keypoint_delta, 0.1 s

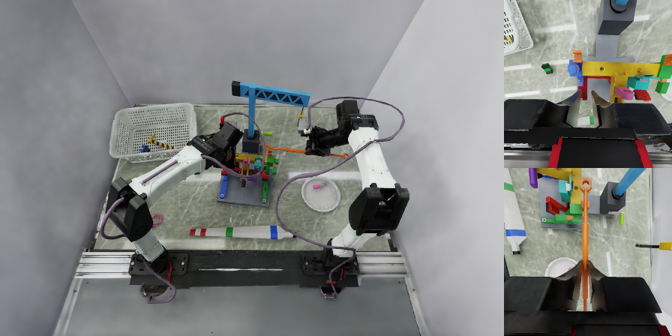R 216 736 505, -68 70 21, 12 -18 98, 12. L -74 782 478, 8 82 56, 100 -3 -9, 24. Camera 952, 2 86 50, 100 -2 0

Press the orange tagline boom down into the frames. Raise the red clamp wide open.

R500500500501498512499502488 L498513493491514482500511483
